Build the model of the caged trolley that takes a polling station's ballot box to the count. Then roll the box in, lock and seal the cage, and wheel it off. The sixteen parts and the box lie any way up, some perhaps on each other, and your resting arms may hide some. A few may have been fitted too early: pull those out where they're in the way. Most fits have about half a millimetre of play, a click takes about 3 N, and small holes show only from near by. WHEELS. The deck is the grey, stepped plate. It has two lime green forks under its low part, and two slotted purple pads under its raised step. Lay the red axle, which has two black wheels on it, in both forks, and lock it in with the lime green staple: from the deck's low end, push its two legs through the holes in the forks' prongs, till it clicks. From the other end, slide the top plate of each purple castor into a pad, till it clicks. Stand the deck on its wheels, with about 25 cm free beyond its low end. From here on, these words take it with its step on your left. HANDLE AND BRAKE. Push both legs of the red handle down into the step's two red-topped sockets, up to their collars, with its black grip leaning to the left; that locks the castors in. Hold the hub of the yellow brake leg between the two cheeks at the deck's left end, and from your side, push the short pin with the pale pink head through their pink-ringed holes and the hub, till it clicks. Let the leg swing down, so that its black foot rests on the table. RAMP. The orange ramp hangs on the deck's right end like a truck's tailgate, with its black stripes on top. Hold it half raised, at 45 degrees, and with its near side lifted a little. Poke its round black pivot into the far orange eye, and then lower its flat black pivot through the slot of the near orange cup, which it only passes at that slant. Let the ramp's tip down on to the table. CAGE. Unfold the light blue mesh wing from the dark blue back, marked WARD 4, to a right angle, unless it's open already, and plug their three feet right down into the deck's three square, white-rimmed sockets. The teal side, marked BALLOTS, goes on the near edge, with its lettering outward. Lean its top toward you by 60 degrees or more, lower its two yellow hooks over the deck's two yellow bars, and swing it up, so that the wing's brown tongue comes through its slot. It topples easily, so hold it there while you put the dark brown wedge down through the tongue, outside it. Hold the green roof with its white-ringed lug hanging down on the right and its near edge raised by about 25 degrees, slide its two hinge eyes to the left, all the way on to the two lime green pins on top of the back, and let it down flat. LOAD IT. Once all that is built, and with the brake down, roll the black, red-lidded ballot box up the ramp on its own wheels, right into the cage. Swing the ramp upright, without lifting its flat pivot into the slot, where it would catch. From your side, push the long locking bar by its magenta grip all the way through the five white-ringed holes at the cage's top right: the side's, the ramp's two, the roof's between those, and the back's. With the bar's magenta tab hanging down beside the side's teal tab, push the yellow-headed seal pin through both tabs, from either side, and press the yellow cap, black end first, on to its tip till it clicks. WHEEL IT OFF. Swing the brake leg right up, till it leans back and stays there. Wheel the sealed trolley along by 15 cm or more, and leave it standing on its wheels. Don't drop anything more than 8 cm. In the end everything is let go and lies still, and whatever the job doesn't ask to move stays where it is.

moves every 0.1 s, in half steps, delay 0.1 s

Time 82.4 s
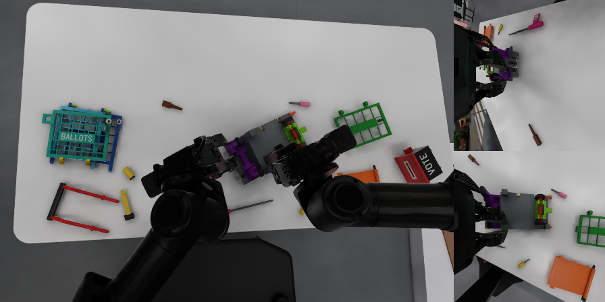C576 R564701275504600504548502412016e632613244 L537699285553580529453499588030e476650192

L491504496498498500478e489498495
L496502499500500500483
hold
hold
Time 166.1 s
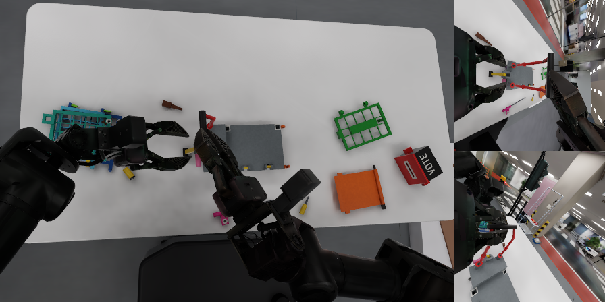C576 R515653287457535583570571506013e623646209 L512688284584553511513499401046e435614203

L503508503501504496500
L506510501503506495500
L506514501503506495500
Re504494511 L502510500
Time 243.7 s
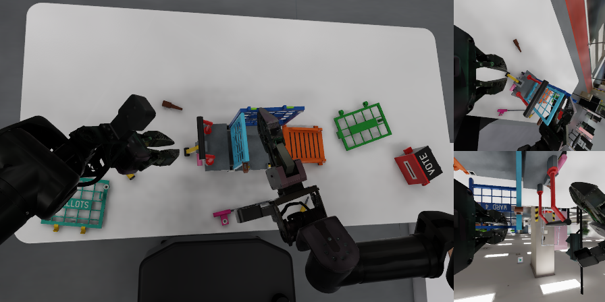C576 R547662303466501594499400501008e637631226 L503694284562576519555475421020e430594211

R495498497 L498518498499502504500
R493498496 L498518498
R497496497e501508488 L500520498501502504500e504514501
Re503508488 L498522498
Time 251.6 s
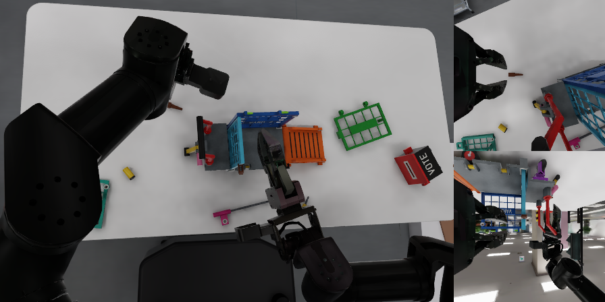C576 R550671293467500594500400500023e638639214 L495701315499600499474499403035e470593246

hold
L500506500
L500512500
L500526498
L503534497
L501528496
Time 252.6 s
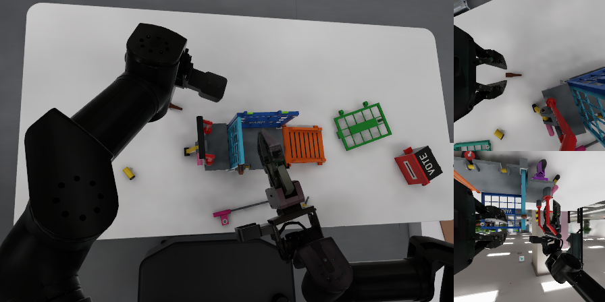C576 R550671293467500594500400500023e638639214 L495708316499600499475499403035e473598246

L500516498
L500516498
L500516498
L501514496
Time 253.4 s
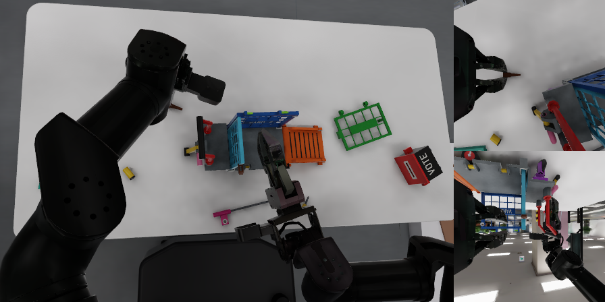C576 R550671293467500594500400500023e638639214 L495711316500600500475500403014e474600245

L500502500500500500487
L500502498500500500487
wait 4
L498492500
L498482500
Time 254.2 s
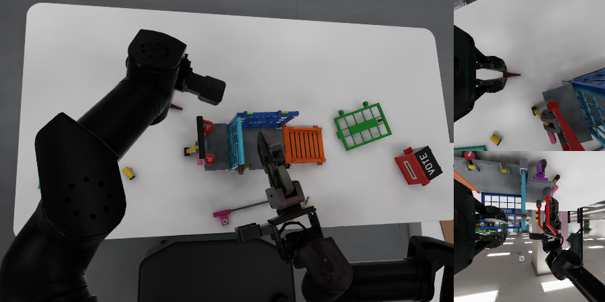C576 R550671293467500594500400500023e638639214 L495711315500600500474500403014e473599245

L495470497500494500490
L490464492502488500490
L482472482502478500490
L479480473500470498490
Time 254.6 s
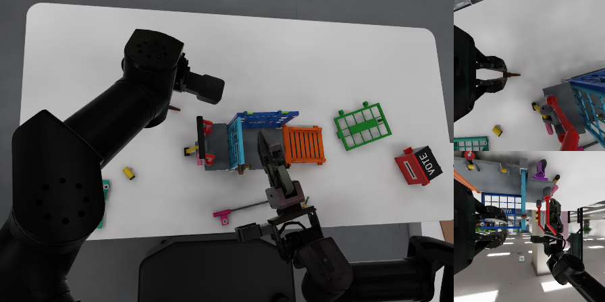C576 R550671293467500594500400500023e638639214 L493706312499600500484500401014e467596244

L477488466500466498490
L475492466502464500490
L475494466502462500490
L475494466500462498490
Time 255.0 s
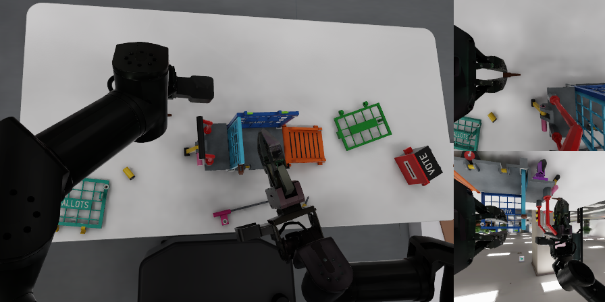C576 R550671293467500594500400500023e638639214 L487705305499600500511500401014e459594241

L473496463500464498490
L474498461500464498490
L474498459500462498490
L474498461500462500490
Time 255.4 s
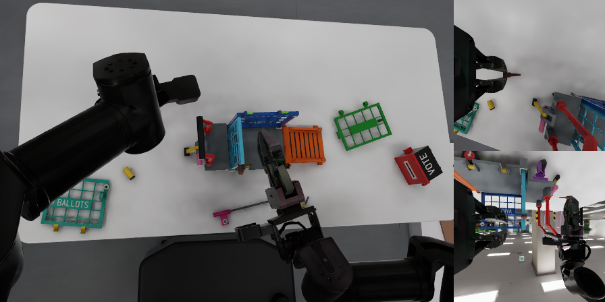C576 R550671293467500594500400500023e638639214 L481705296500600500537500407014e453595236

L474498461500464500490e470524471
L477498466500466498490e472526469
L489500477501478496490
L493506486500484498490
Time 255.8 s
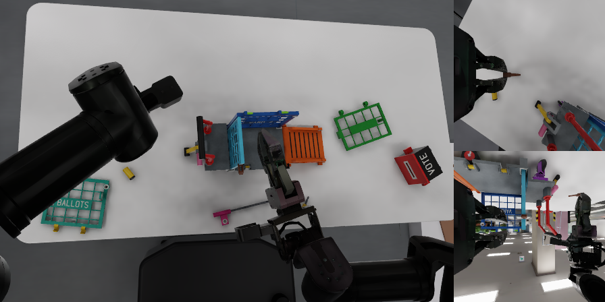C576 R550671293467500594500400500023e638639214 L476705290500600500556500417014e448598232

L491510486500484500490
L489510487500488500490
L495510495500494500490
L498512500
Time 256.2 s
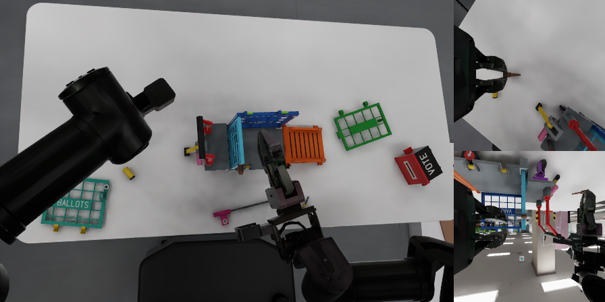C576 R550671293467500594500400500023e638639214 L474707287500600500563500422014e447600230

L500516500
L500514502500498500490
L500514500
L502514502
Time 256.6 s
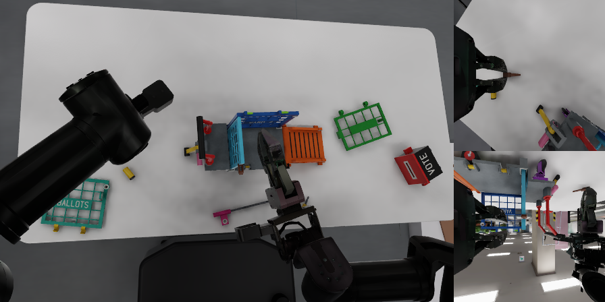C576 R550671293467500594500400500023e638639214 L473710287500600500564500423014e447601230

L503508503500500498516
L502502502500500500516
L502502500500500500514
L500502500500500500506
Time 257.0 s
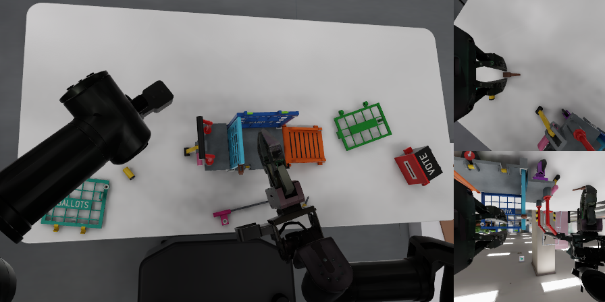C576 R550671293467500594500400500023e638639214 L474711287500600499564499423028e448602230

hold
hold
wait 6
L500490500
L500480500
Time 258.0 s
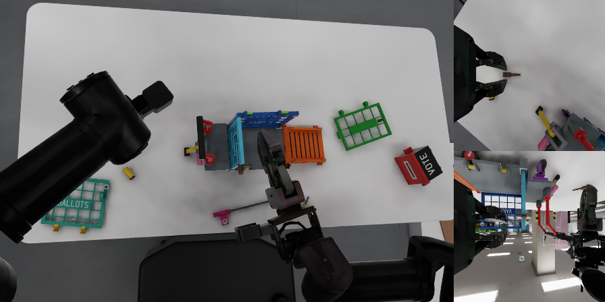C576 R550671293467500594500400500023e638639214 L474711287500600499564499423029e447602229

L498462500
L496450499502496500500
L494452490502488500500
L490460481502480500500
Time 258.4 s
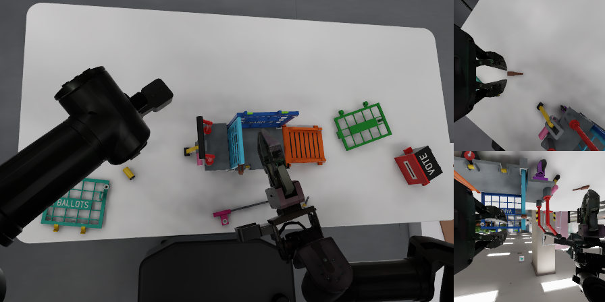C576 R550671293467500594500400500023e638639214 L473703285500600499567500426029e445600228

L484476464500472500495
L482488453498466500495e474510468
L481494447498464500500e473510463
L474492451500462500500
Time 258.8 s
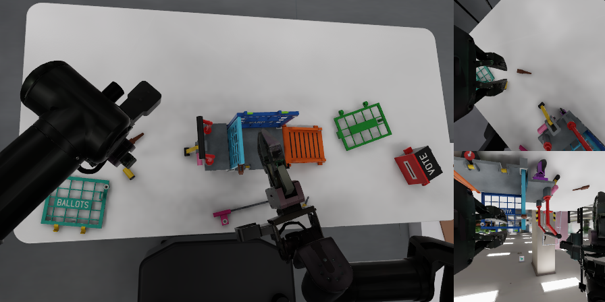C576 R550671293467500594500400500023e638639214 L470700277499600499581500442025e440601222

L474492449500462500500
L473494447498462500500
L474496449498462500500e463482453
L475498456498468502500e466476458
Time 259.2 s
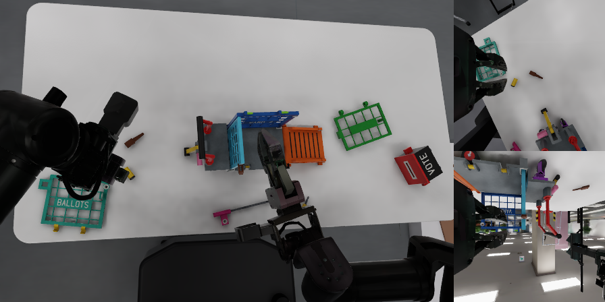C576 R550671293467500594500400500023e638639214 L467699268500600498593499463025e435603214

L477498464499478504500
L486496472500482502500
L488498473498484502500
L489500477498486500500
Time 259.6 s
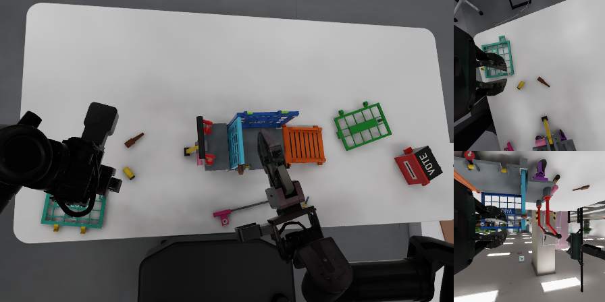C576 R550671293467500594500400500023e638639214 L464698261499600498598500479025e430599208

L492500480500490500500
L492500482500490502500
L497500487
L494500488500494500500
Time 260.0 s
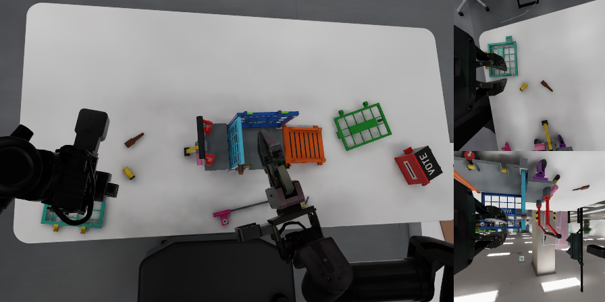C576 R550671293467500594500400500023e638639214 L462698258499600497599500487025e428598204

L495498487500492500500
L491498484500492500500
L496500489
L499500494
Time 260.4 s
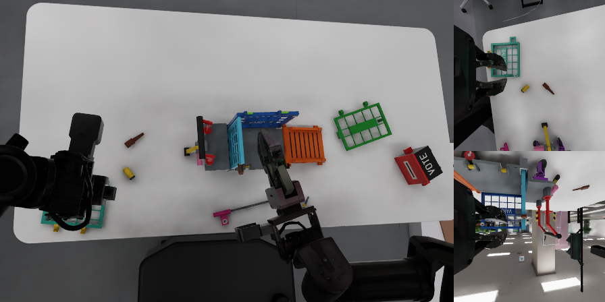C576 R550671293467500594500400500023e638639214 L462697256499600498600500491025e427597202

hold
hold
hold
L498506498
L497512497
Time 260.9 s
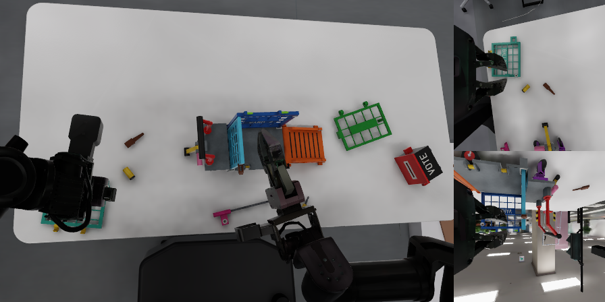C576 R550671293467500594500400500023e638639214 L462698256500600498600500492025e427597201

L498522498
L498528498
L501522496
L501518496
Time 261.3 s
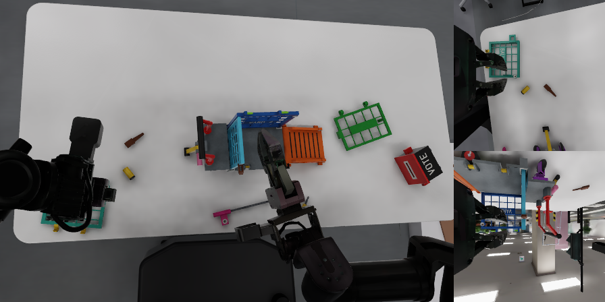C576 R550671293467500594500400500023e638639214 L461702255499600498600500492025e427598201

L502516498
L502518498
L500516498
L500512498
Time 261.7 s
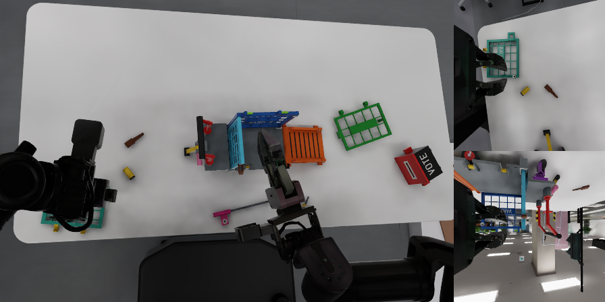C576 R550671293467500594500400500023e638639214 L461705255500600498600500492025e428600202

L500512498
L502514500
L502510498
L502504498498500500476
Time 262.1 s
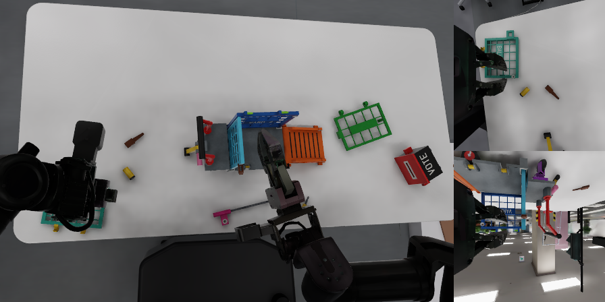C576 R550671293467500594500400500023e638639214 L461707255499600498600500492025e428600202

L502502500498500500476
L502500500500500500483
hold
hold
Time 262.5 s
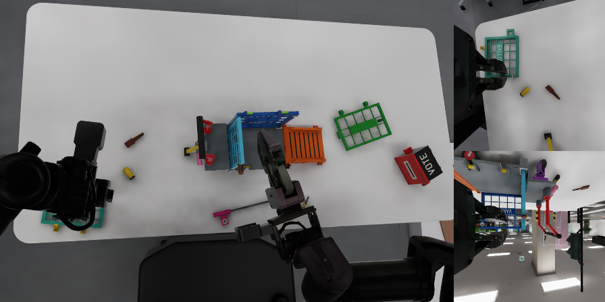C576 R550671293467500594500400500023e638639214 L461707255500600497600500492004e428601202

hold
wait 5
R498492498497498503500 L500490500
R497484495492494507500 L500480500
R495468493483490511500 L507468506506502501497
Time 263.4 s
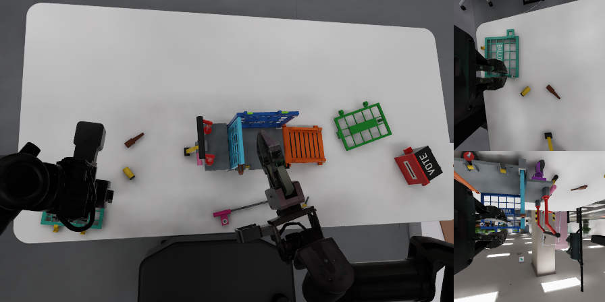C576 R549670293466501594502400502023e640638214 L461706254500600497600500492004e428600202

R492452492480488516500 L514460509514504503497
R486442489477488521500 L530462511524508503497
R487444487475486521500 L541468507530512505497
R485444486475486521505 L551472499532514503497
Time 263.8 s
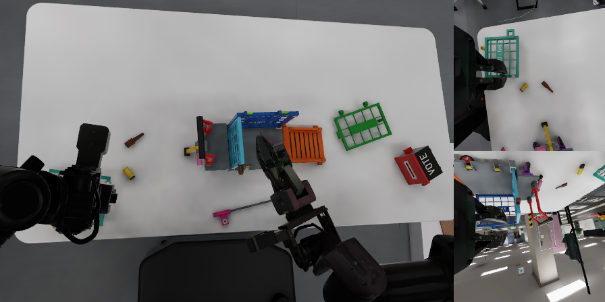C576 R546663289455514588514403522023e649632215 L465699257496599512599505488004e425596196

R487448487475486521505 L553474500534514503497
R483454484474486523500 L555476500534514503497
R485458484474486523500 L556478496532514503497
R484466480475486521500 L555480494532514505497
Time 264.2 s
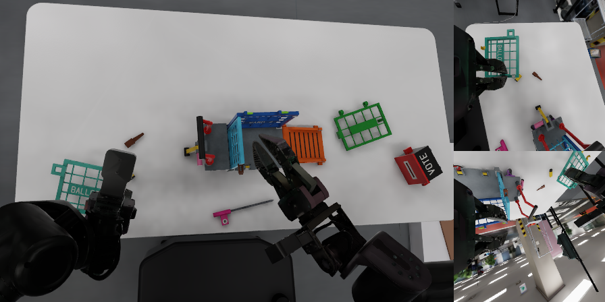C576 R542655285443524579524413544027e656626213 L475693259495592538597513481004e423593189

R486470480475486521500 L555480494532514505497
R484476480475486521500 L557480490532514503497
R485478482475488521500 L553480491532514503497
R484484480473486521500 L554482489530514503497
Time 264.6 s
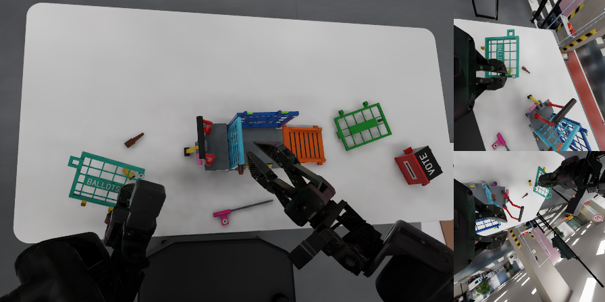C576 R537651279431529567531428562027e662622211 L484688261495579561594524476004e422595186

R484486480473486521500 L555484492532514503497
R487494485475488519500 L557484494532514503497
R485498482475488519500 L556486490530512503497
R487504483473486519500 L555482494530512503497
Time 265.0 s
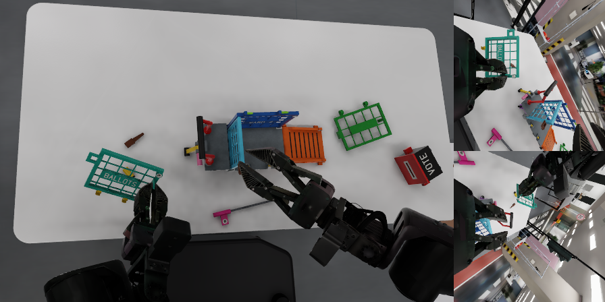C576 R532649274420529553533448579027e664620209 L494682262499560580591534475004e424601185

R487506483473486519500 L555484494530514505497
R489512485473488519500 L552484497532512505497
R487514485471488518500 L550484497532512503497e521552490
R487516485471486518500 L550484497532514503497e521550488
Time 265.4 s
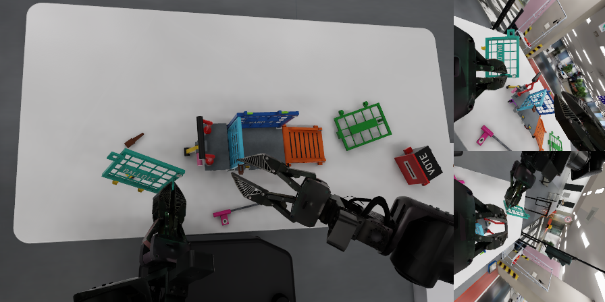C576 R529651269412527539530467589027e664621208 L503678262505542591587543476004e427608185

R489516487473486521500e486524489 L548484498532512505497
R492520490475488519500e484526488 L547484500532510505497
R493518492478492516500 L543486499528510504497
R495514497486494509500 L531492499520508502497
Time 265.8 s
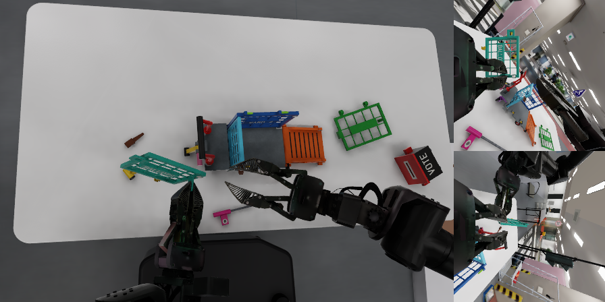C576 R526654266405520525523490597027e662625206 L513673263513517598583552480004e431618185

R496508499490496506500 L525492499516506502497
R498506500495498505500 L523492499514506501497
R500504500495498503500 L520492500512504501497
R500504498 L516492500510504500497e510516490
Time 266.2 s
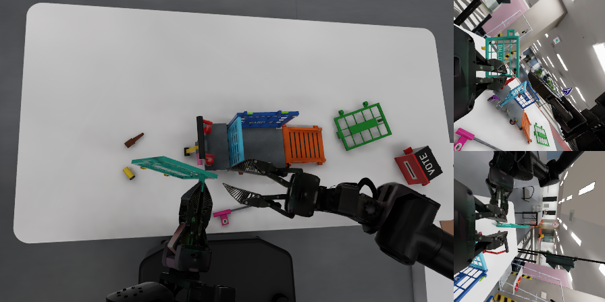C576 R526655265404517521521496598027e660626206 L517671263516507598581556483004e434622185

R500502500498498502500 L516492500510504500497e509516488
L512494501508502500497
L514492503510502500497
L514492503510502500497
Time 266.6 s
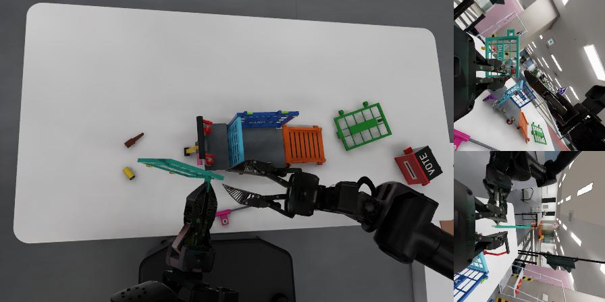C576 R526656265404517520520497598027e660626206 L520670263519501598580557484004e435624184

L508496502
L504498501
L502496500
L502496500
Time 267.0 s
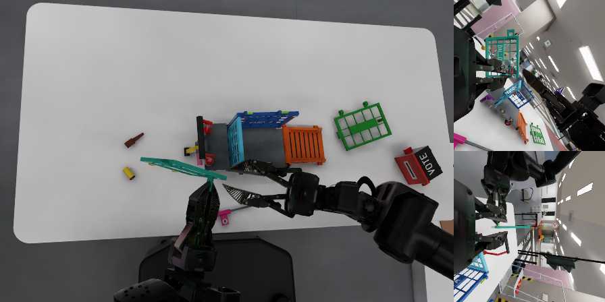C576 R526655265404517520520497598027e660627206 L521669263519498598580558485004e436625185

L502496500
L502496500
L502498500
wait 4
R494500501
R487502503
R476504505502502500500
R472508506
R479506502
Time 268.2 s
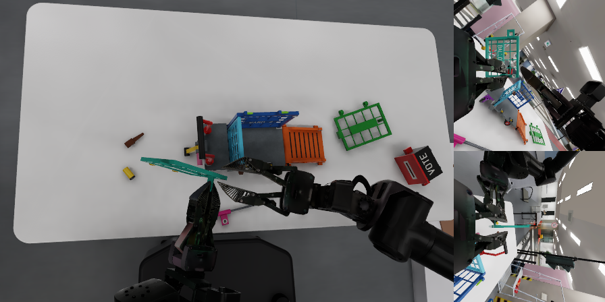C576 R522655266404516521521496598027e658629207 L521669263519498598580558485004e436625185

R483506502
R485506503
R483506502
R485508503
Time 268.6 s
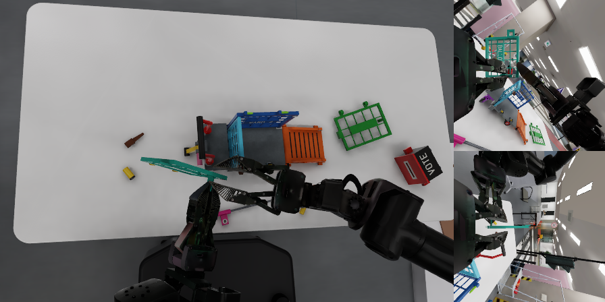C576 R519656266404516521521497598027e655630208 L521669263519498598580558485004e436625185

R489506502
R489506502
R487506503
R492504500
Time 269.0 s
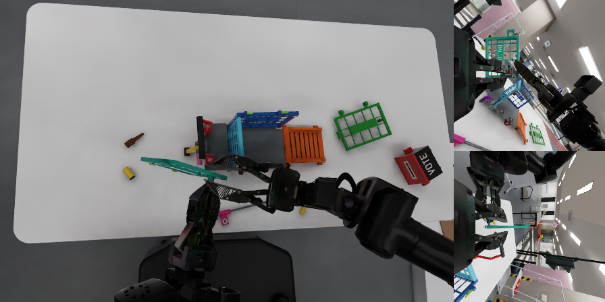C576 R516656267404516521521496598027e653632209 L521669263519498598580558485004e436625185

R498504500500500500473
R500504500500500500473
R500504498500500500481
R500504498500500500493
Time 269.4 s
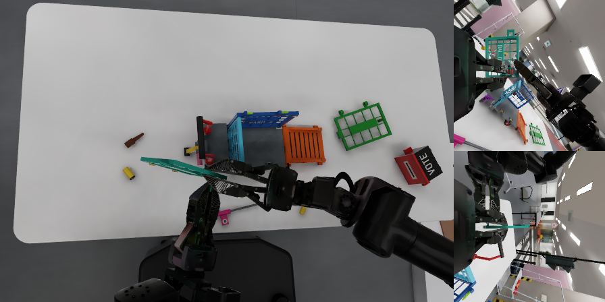C576 R516656267403516521521496598008e652632210 L521669263519498598580558485004e436625185

R500504498500500500493
R500504498500500500493
hold
hold
